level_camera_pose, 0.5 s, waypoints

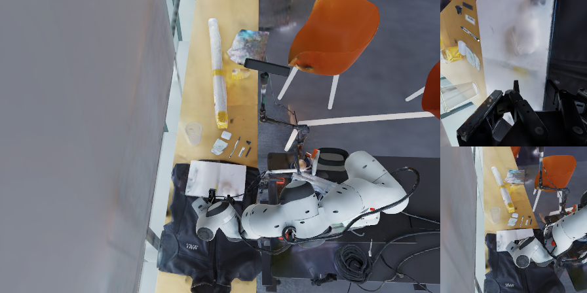R -37 1550 511, 8 70 71, -7 72 -69, 45. Camera 1590, 0 89 45, 100 0 0
R491887378508570571493572431045

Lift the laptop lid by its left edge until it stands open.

R491883381508570571493572431045
